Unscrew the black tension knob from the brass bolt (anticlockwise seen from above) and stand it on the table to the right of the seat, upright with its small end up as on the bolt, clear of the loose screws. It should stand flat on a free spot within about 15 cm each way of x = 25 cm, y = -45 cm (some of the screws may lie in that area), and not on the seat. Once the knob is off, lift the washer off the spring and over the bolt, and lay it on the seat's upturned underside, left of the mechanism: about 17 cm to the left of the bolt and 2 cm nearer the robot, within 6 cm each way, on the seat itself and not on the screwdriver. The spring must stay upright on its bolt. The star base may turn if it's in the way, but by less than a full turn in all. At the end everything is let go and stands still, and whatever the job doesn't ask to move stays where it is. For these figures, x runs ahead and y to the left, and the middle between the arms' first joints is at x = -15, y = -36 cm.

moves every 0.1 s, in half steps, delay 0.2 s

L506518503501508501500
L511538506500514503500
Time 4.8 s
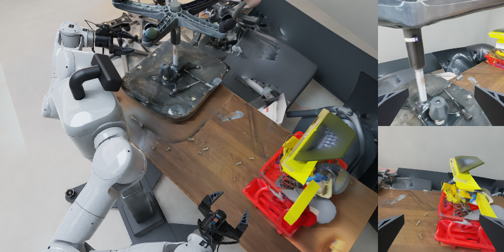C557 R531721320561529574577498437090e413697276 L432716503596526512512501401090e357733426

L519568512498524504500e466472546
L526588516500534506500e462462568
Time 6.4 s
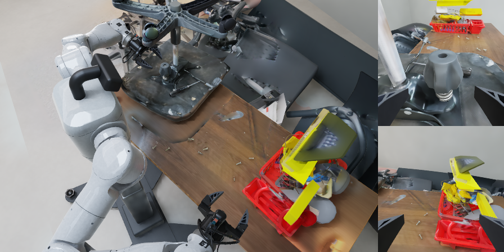C557 R531721320561529574577498437090e413697276 L453762517577537448444500417090e373707485

hold
L515506489
L529514478
L548524461500502500495
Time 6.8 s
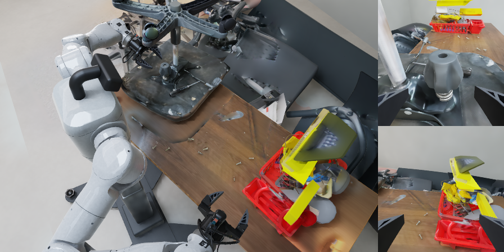C557 R531721320561529574577498437090e413697276 L454762517577538449444501417090e373707485

L560532450499502501495
L558528451497502500494e506508497
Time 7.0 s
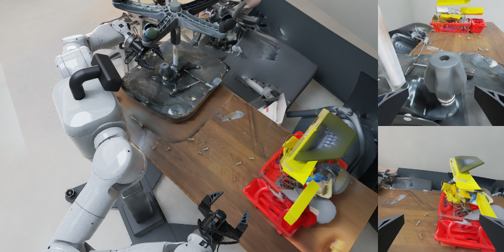C557 R531721320561529574577498437090e413697276 L459764514577538449444501417088e373709484

L551522458e508506500
L535514473
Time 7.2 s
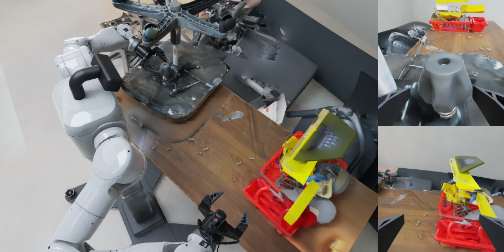C557 R531721320561529574577498437090e413697276 L465767509577538448444500417084e374710484

L526508481
L513504491500500500462
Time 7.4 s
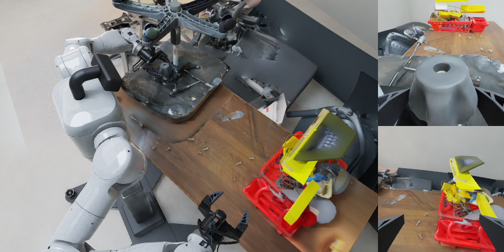C557 R531721320561529574577498437090e413697276 L468768507577538448444500417083e375710484

L506500495500500500462
L501500499500498500475
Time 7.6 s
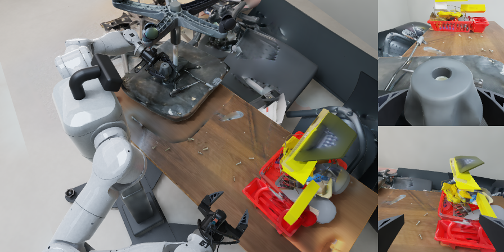C557 R531721320561529574577498437090e413697276 L470769505577538448443501418070e375711483

L500500500500498500484
L500500500500500500484
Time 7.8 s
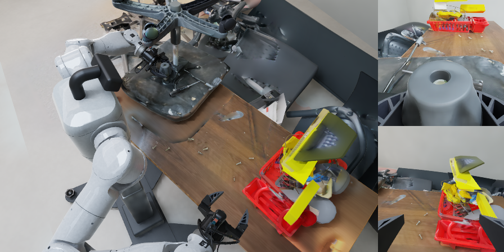C557 R531721320561529574577498437090e413697276 L470769505577538448443501417061e375711483

L501500499500500500484
hold
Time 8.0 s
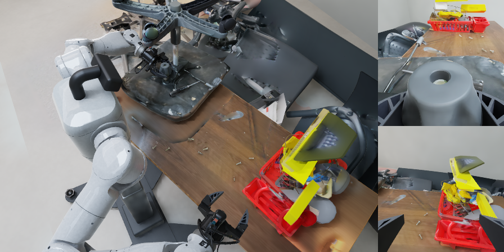C557 R531721320561529574577498437090e413697276 L470769505577538448444501417061e375711483

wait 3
L500500500500494500508
L500500500500488500500
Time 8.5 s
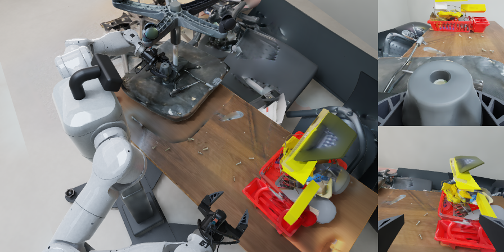C557 R531721320561529574577498437090e413697276 L470769505577538448444501417061e374710483

L500500500499478499500
L500500500499472499500
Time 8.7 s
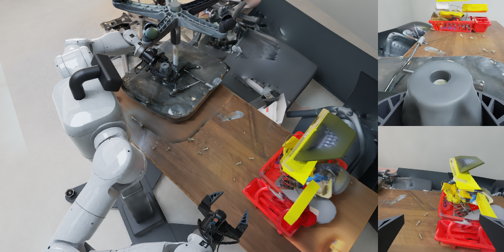C557 R531721320561529574577498437090e413697276 L470769505579538451447501415061e372709483

L500502500499464501500
L500502500499462501500
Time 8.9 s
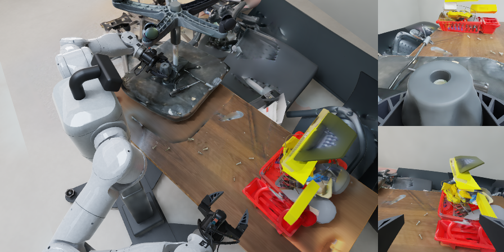C557 R531721320561529574577498437090e413697276 L471769506582537457454501411061e369708482

L497502500499462501500
L497502500499460501500
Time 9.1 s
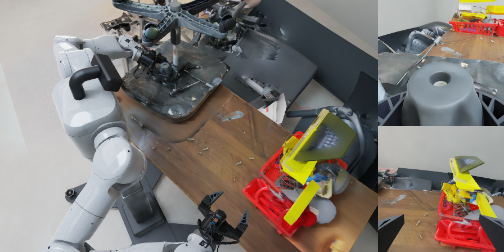C557 R531721320561529574577498437090e413697276 L471769507589537472470501405061e362703481

L497502500499460501500
L496502498499462501500
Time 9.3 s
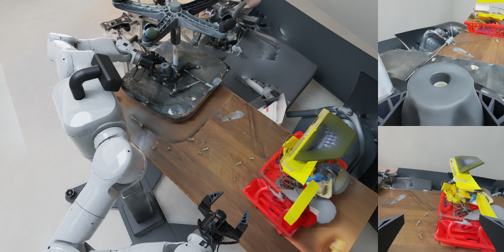C557 R531721320561529574577498437090e413697276 L472769508591537482481501402061e358701480

L496502498500462500500e462514459
L496502498499460499500e466526452
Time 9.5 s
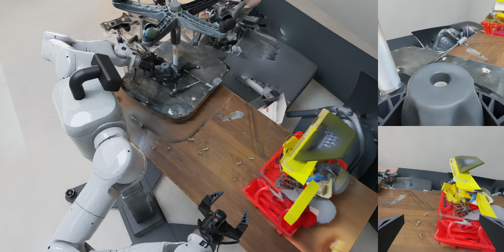C557 R531721320561529574577498437090e413697276 L472769509593538500499501400061e353699476

L497500500497460497500
L497500497497462500500
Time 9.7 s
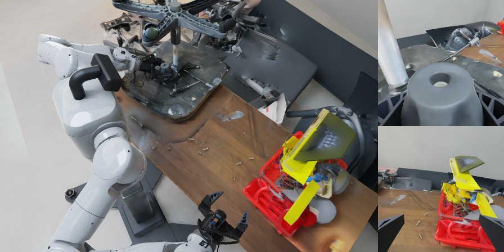C557 R531721320561529574577498437090e413697276 L472769510592538510510502401061e351700474

L500500497497462500500
L500500497499462499500
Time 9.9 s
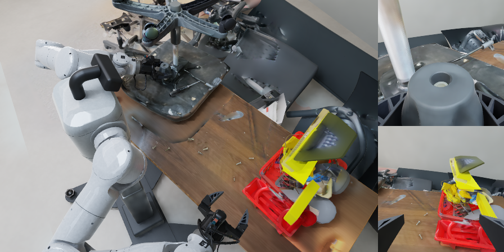C557 R531721320561529574577498437090e413697276 L471769511589538527529502404061e348703469

L500500497499460499500e500554453
L502500496497460497500e507562449
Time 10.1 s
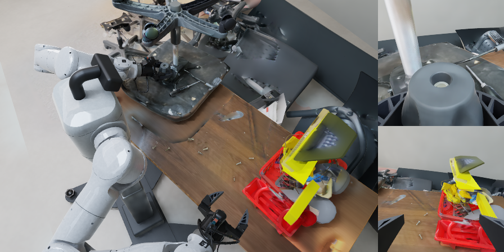C557 R531721320561529574577498437090e413697276 L471769512585538537539502408061e348706466

L502498496497460497500
L502498496497462497500
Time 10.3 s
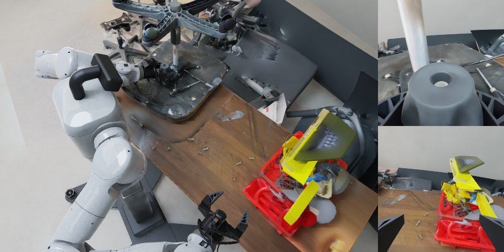C557 R531721320561529574577498437090e413697276 L470769513577538552556502417061e348713461

L504496496497462497500
L506494497497462497500
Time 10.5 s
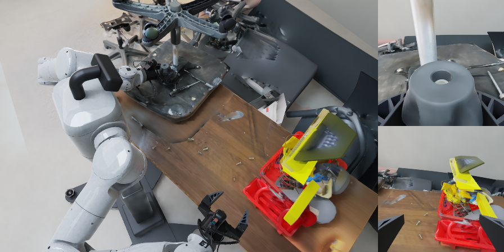C557 R531721320561529574577498437090e413697276 L469769514570538560564502424061e350717457

L506492497497462497500
L504490499499460496500e558568445
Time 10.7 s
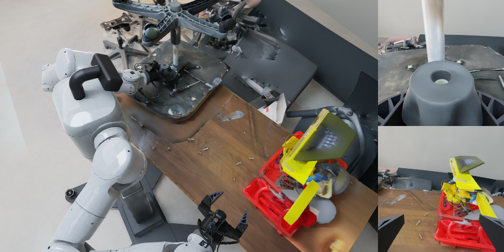C557 R531721320561529574577498437090e413697276 L468769514561538570575502434060e353723453

L506490497499468496500e554556449
L506494497497474494500
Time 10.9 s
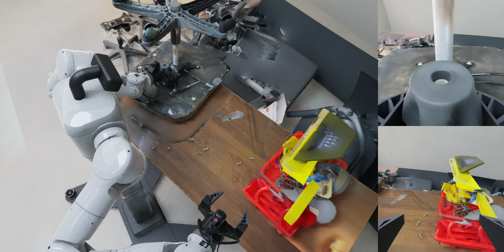C557 R531721320561529574577498437090e413697276 L467768515547538580586503448060e359731448

L503496497499482496500
L503496497499488499500
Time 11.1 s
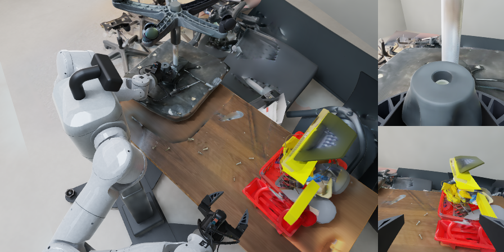C557 R531721320561529574577498437090e413697276 L467768515541538583589502455061e363734444

L504498496
L506498497
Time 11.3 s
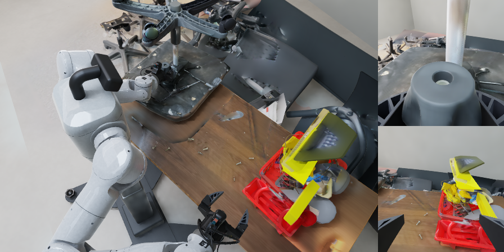C557 R531721320561529574577498437090e413697276 L467768515536538586592501461061e366736442

L506498497
L504498496
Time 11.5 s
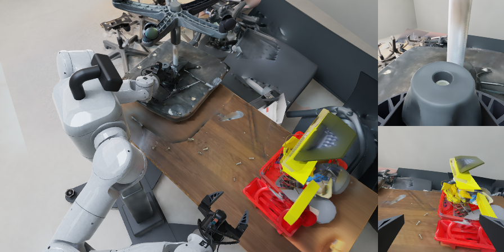C557 R531721320561529574577498437090e413697276 L467767515534538586593502463061e367737442

L504498496
L504498496
L504498496
L504498496
L501496499500500500490
L500492500
L500480500
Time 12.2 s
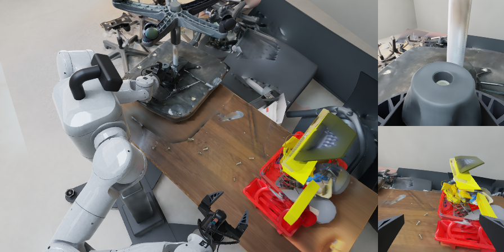C557 R531721320561529574577498437090e413697276 L467767515534538586593502462061e367737442

L500468500
L499460501
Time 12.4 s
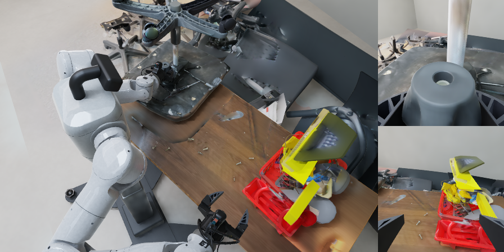C557 R531721320561529574577498437090e413697276 L467766515534538586593502462060e367737442

L497456503
L497462503
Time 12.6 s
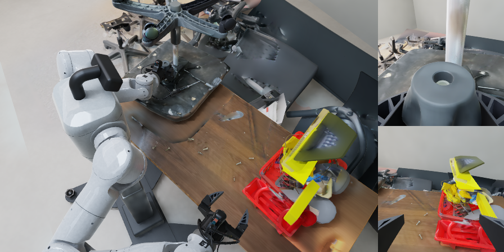C557 R531721320561529574577498437090e413697276 L467763515535538586593501462060e367737442

L497468503
L494476508
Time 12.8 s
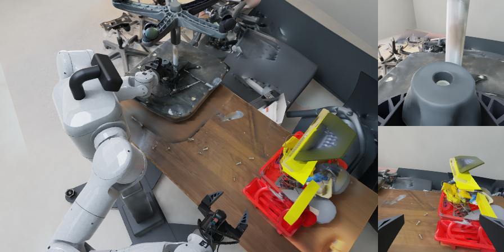C557 R531721320561529574577498437090e413697276 L468759514535538585592501461060e367737442

L494482508501498501487
L494490508501498501487
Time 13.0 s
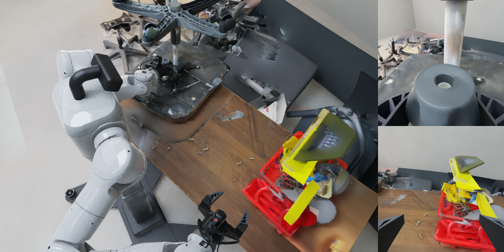C557 R531721320561529574577498437090e413697276 L468757514535538585592501461059e367737443

L496494507503498500488e502502493
L494496505e502502493
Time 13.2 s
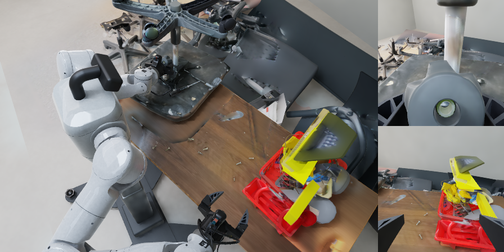C557 R531721320561529574577498437090e413697276 L468756515535538585592501461047e367737443

L493500504
L491502505
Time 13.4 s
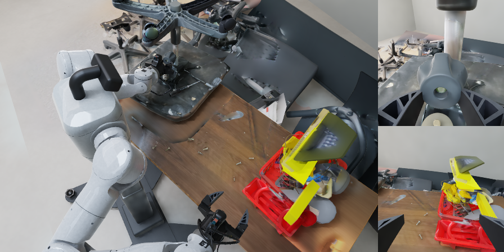C557 R531721320561529574577498437090e413697276 L468755515535537586592501461046e367737442

L491502505
L494502503
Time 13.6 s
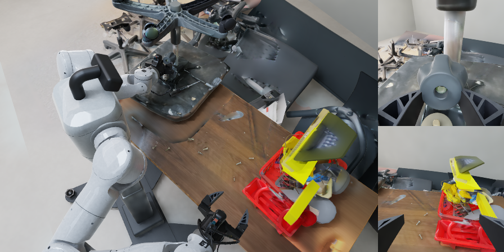C557 R531721320561529574577498437090e413697276 L468755515535537586592501462046e367737442

L497500503
hold
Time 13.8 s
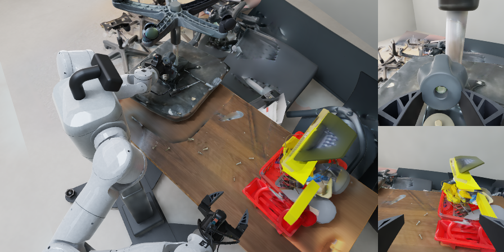C557 R531721320561529574577498437090e413697276 L467755515535537586592501462046e367737442

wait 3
L500500500500500500495
L500500500500500500495
hold
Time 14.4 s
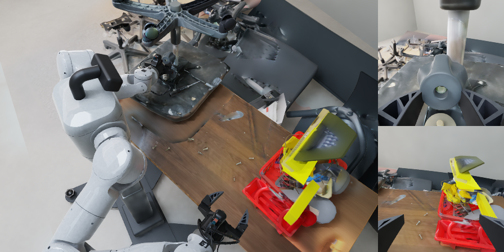C557 R531721320561529574577498437090e413697276 L467755515534537586593502462046e367737442

L500500500500500500506
hold
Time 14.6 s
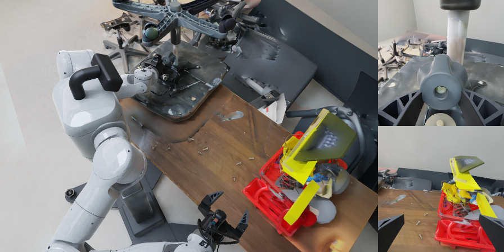C557 R531721320561529574577498437090e413697276 L467755515534537586593502462045e367737442

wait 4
L497490494
L493480487
L497466467499504499500
L499462452497506500500
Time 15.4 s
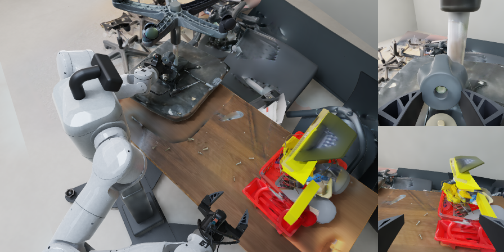C557 R531721320561529574577498437090e413697276 L467754515534537586593502462045e367737442

L524480429494518500500
L547502412493530501500
